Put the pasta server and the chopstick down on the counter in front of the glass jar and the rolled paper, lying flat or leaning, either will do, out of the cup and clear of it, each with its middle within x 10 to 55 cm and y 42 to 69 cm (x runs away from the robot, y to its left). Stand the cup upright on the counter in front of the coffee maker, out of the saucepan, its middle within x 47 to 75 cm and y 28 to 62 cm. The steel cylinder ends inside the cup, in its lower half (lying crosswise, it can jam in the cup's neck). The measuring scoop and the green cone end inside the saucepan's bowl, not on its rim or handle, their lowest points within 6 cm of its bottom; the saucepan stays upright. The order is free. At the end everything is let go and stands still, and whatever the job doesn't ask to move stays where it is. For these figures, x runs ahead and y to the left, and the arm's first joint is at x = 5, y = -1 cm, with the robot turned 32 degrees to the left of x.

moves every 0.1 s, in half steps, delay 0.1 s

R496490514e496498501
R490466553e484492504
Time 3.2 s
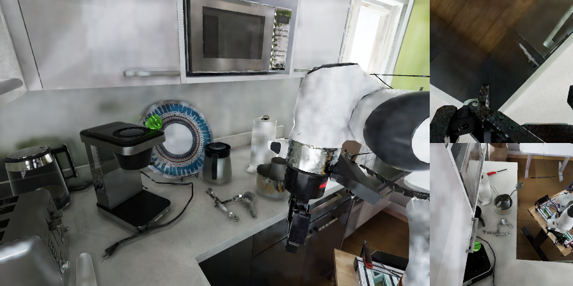C521 R541588336493600496466494406088e665513321

R485428618498502501500e467484508
R493388699498506501500e447476513
R520360776496510499500e426468522
R520392719497508495500e433472519
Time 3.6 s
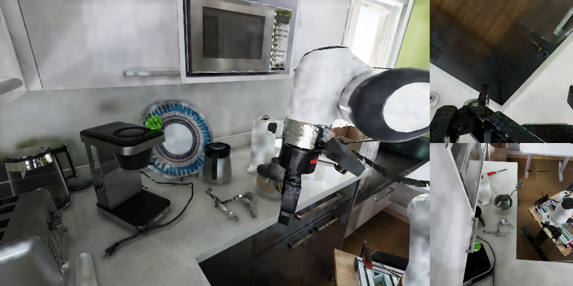C521 R541579353489599496464493407088e663512322

R557390751498510493500e424468529
R608390777503514488500e419470539
R593414717503512488500e434476532
R644408737502518486500e434478538
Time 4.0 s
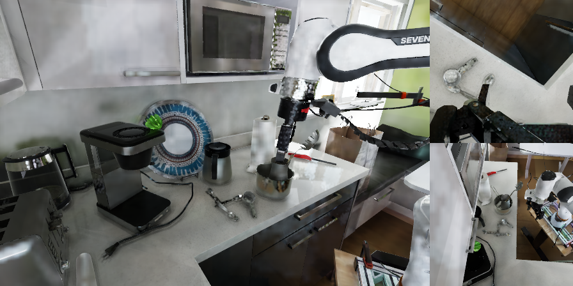C521 R551563391489599498457493410088e656509325

R687408730502520484500e437480543
R651430673502514484500e447484536
R673430660500516485500e450486539
R663440626498516483500e455488538
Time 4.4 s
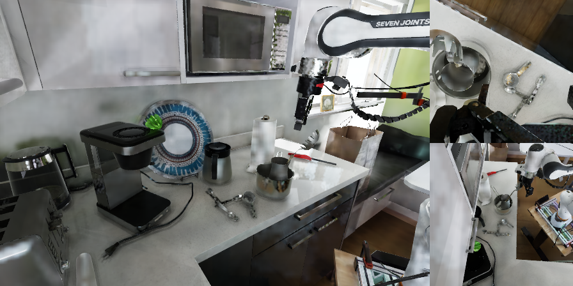C521 R576552423493600500447496415088e651507329

R640450597498512485500e460490533
R589464561499508489500e466492526
R541478532498502491500
R513486514498498491500
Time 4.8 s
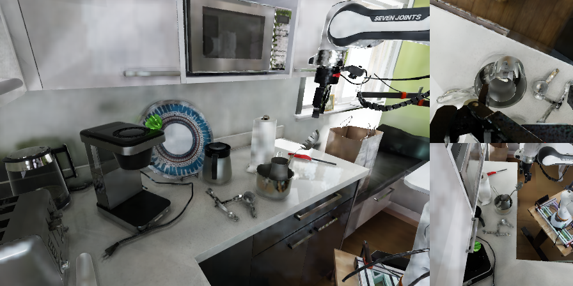C521 R595546436496600501440498420088e648506331

R506490508498498491500
R507492506498498493500
R509490506500498494500
R509492506
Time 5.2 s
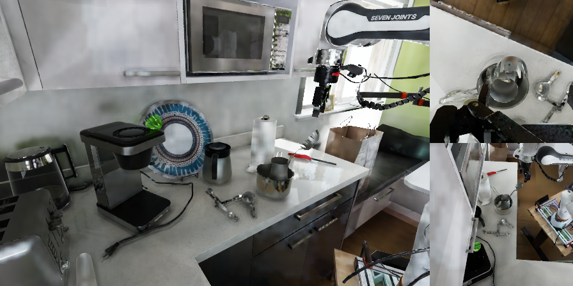C521 R595546437498600500440499420088e647506332

R507494504
R504498501
R502500501
hold
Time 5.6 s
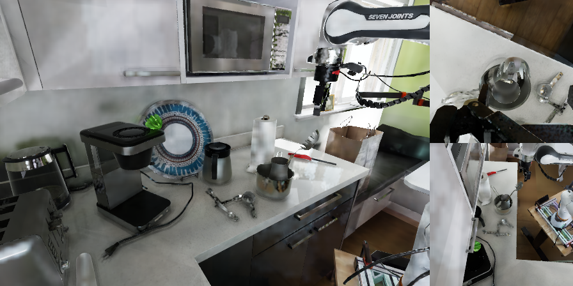C521 R596545437500600500441500419088e645506333

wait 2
R497518503
R492538508499502502500
R488560515499504502500
R484576523
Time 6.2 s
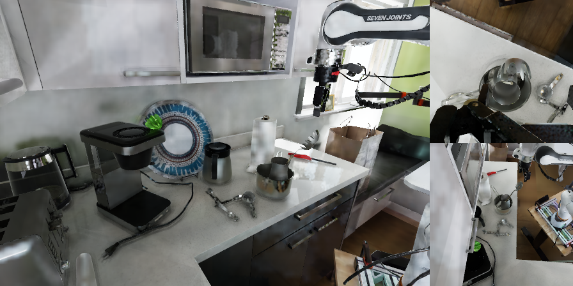C521 R596546437501600499441500419088e645506333

R481584524501506502500
R480586522503508505500
R483582516503508505500
R487576509503508505500
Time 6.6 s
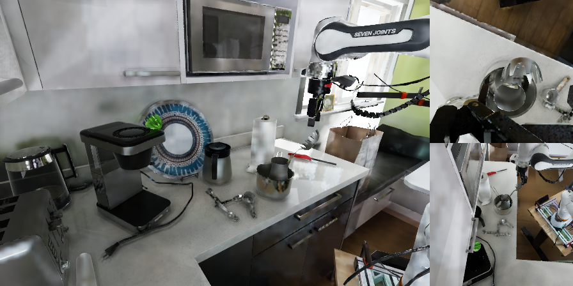C521 R594557441502600499441500420088e643505335

R489572503502508507500
R490568499504508507500
R492560500504506507500
R492552498505506505500
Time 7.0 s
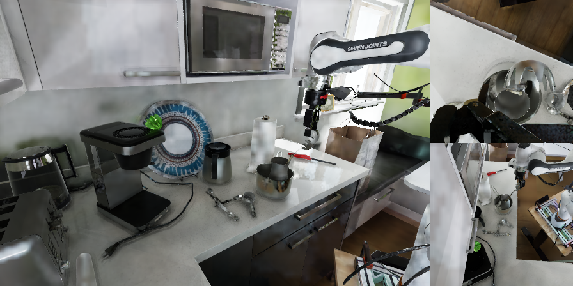C521 R594566442503600498440500420088e643505335

R493542496505506505500
R493536496505506505500
R493526496505506505460
R493518496505506505460
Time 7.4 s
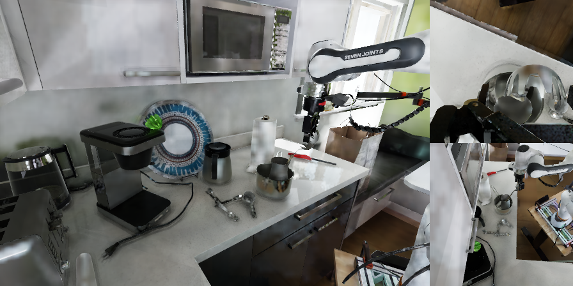C521 R594572442503600498440500420087e643505335

R493510496505506505460
R495508497505506505460
R495506495505506505460
R495506495503504505460
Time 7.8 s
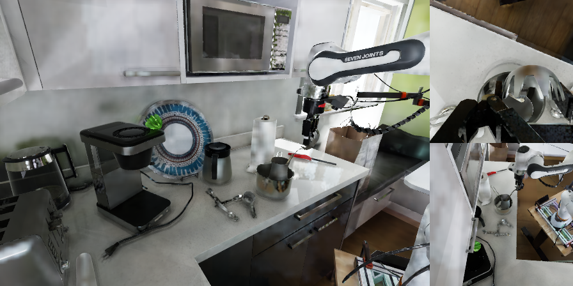C521 R593573442502600499439500421061e644505334

R495504495501502502460
R495502497499500502460
R494502498
R494502500
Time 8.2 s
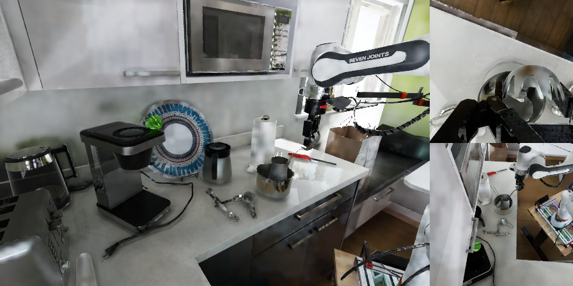C521 R593574441500600500438500422061e646506333

R496502501
hold
R505482497
R510462492
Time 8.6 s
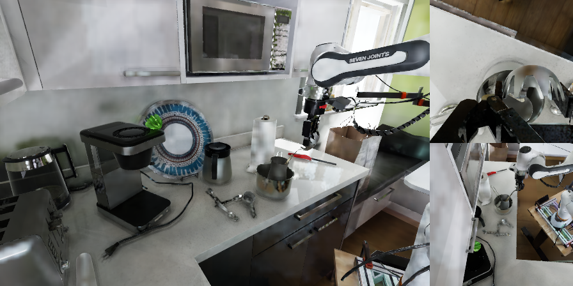C521 R593574441500600500438500421061e646506333

R521426483
R531390475
R539362469
R544348466
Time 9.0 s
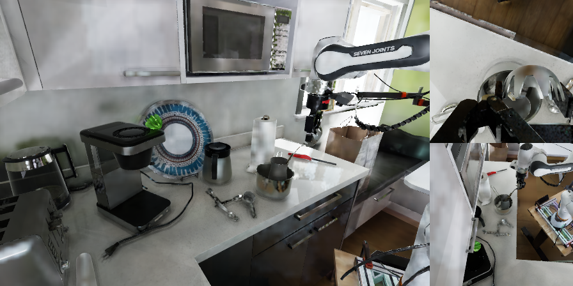C521 R595567440499600500438499422061e647506332

R544344466
R544346466
R542352468
R541356470499496496490
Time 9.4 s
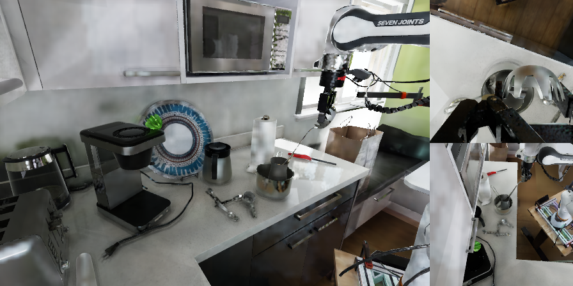C521 R601547435498600500436499423061e650507330

R535376476499494496490
R528394481500494494490
R518428488500494494490
R509454496498494493490
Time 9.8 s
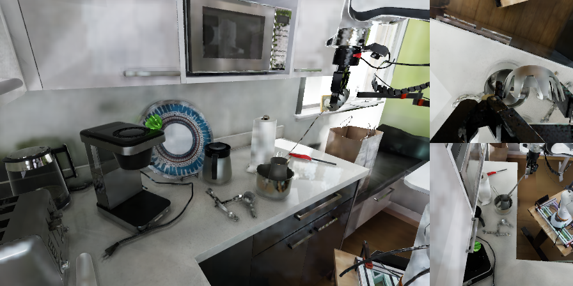C521 R605531431497600501436499423061e650507330

R504474501498494493490
R504482501498494493490
R504484499498494493490
R507482498497494495490
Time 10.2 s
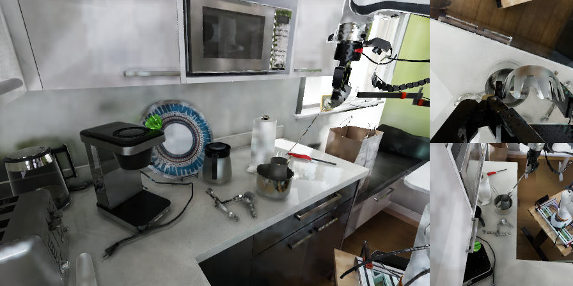C521 R606528431498600501436499423061e649506331

R506482500499494496490
R504486501
R504492501
R504498501
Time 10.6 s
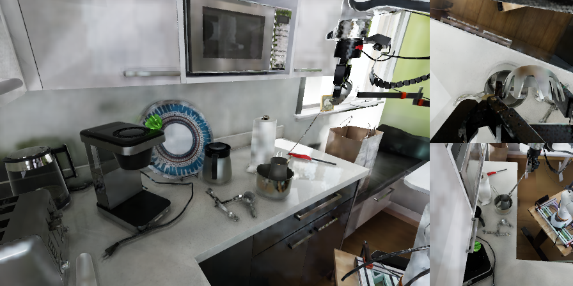C521 R606526431500600500438500421061e647506332

R504502501
R504504501
hold
hold
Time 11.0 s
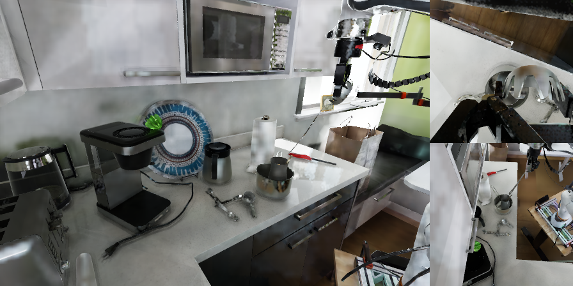C521 R606526431500600500438500421061e646506332

hold
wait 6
R480508482503502505490
R461514467505502505490
R439518451508504510490
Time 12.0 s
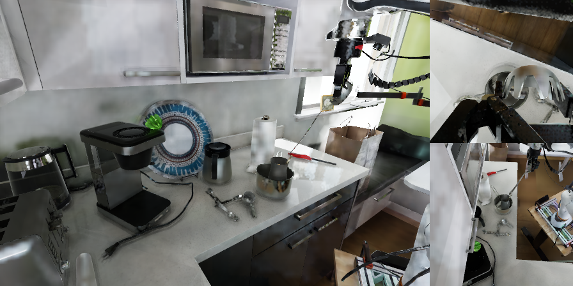C521 R606527430501600500439500421061e647506331

R425522441511506513490
R420526433512508516490
R442522447510508515490
R442522447510508515490
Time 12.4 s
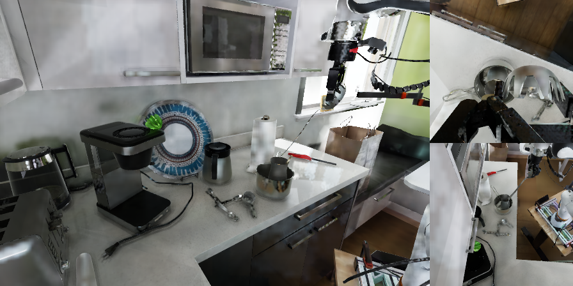C521 R596529423498600504439502421061e650507326

R438524446510508515490
R427526439510508517490
R439522449509508515490
R439524449509508515490
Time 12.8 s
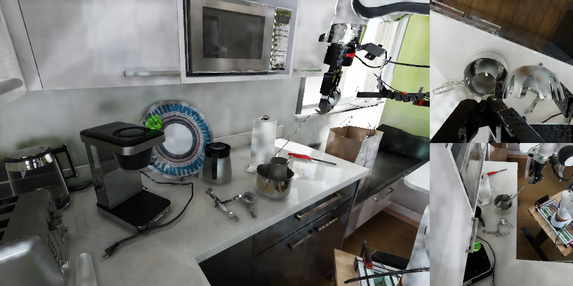C521 R587532416494599509438503422061e654509320

R436524446508508517490
R427526441510508517490
R439520449509508515490
R438520446509508515490
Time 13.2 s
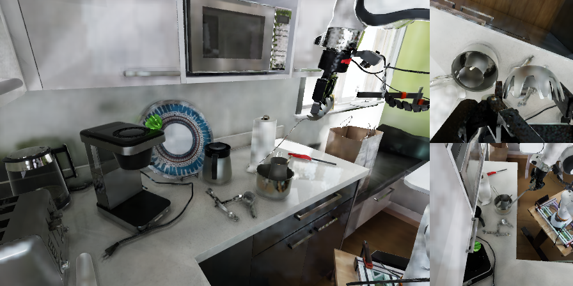C521 R578535408490599513437504423061e657511315

R434520443508508517490
R425522439507508519490
R439518449506506516490
R438518446506506516490
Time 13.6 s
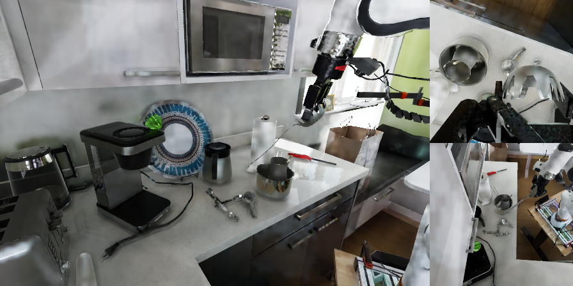C521 R569538401487598518435505424061e659513311

R434518443508506517490
R424520436509506519490
R438516446506506516490
R438516444506506516490
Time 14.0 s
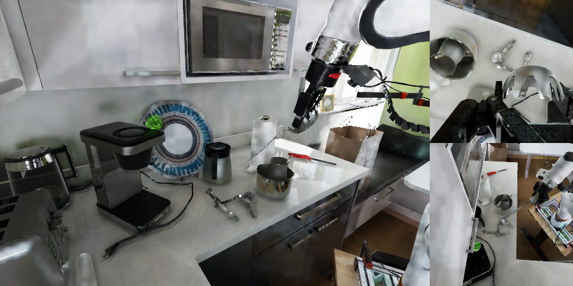C521 R560541394483596522434506425061e661515308

R436516444506506518490
R426518437507506519490
R440514445506506516490
R439514442506506516490
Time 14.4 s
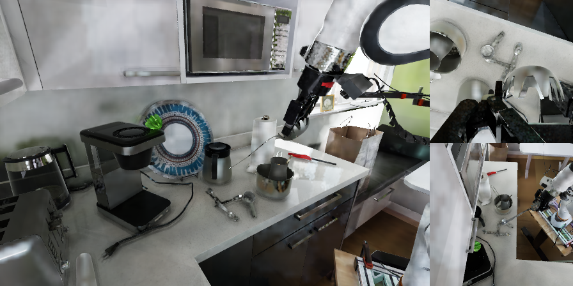C521 R551544387479594527433506426061e662516306

R435514441506506518490
R426516435507506519490
R440512445504506516490
R441516443504506516490
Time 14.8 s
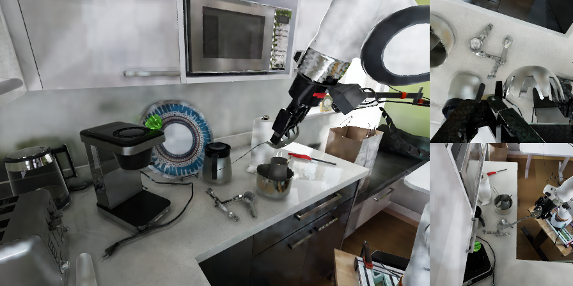C521 R542548379475592531432507427061e662517304

R439516440506506518490
R433520433506506518490
R445516442504504516490
R448520439504504518490
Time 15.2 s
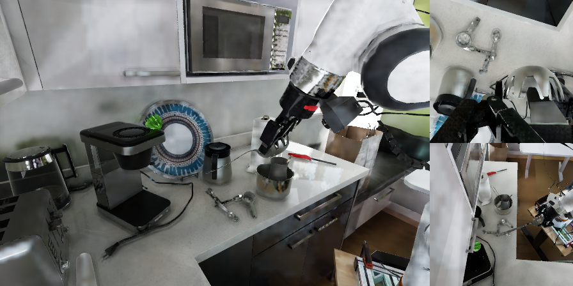C521 R534551372472589536431507428061e661517302

R447524436506504518490
R443530427507506520490
R454524438504506518490
R459528435504506518490
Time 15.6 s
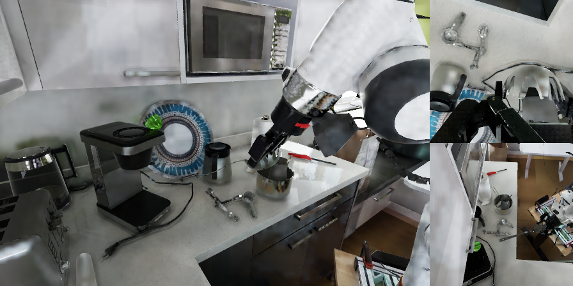C521 R526556364468586540430507429061e660518300

R462528434506506518490
R459534427507506519490
R469526438506504516490
R475530439506506518490
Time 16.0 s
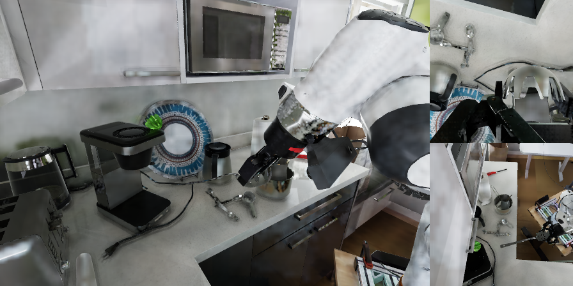C521 R520562355465583544428507430061e659519298

R477534440507506519490
R474540433507506520490
R481530445508506517490
R485532446508506517490
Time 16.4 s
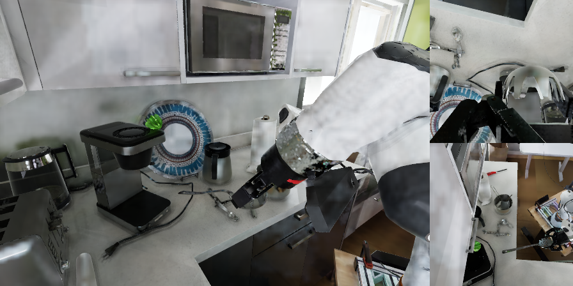C521 R516570345462580547428506431061e659520295

R488534445507506519490
R487542439509508521490
R491532450507506519490
R494534451507506519490
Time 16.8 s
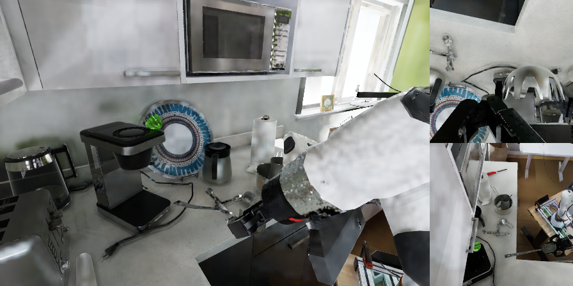C521 R514578336459576551427506432061e660523291

R495536449507506519490
R493544440509506519490
R494532451507506519490
R495534449507506519490
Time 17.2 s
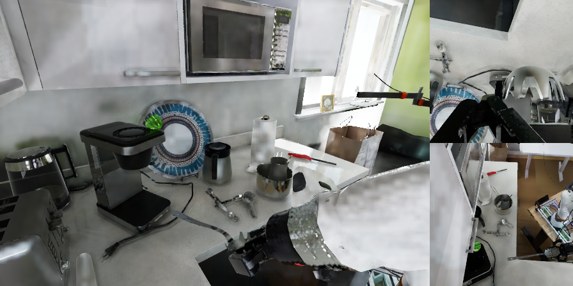C521 R514586328457572555426506433061e660526287

R494534447507506520490
R492542438507506520490
R493530450506506518490
R493532450507506519490
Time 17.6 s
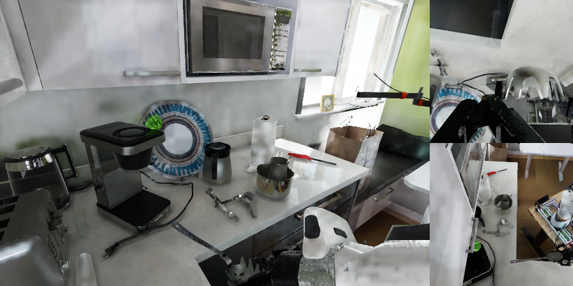C521 R514595320455567558424506435061e660530282

R490534446507504520490
R488542435507504520490
R488528445506504518490
R486528443506504518490
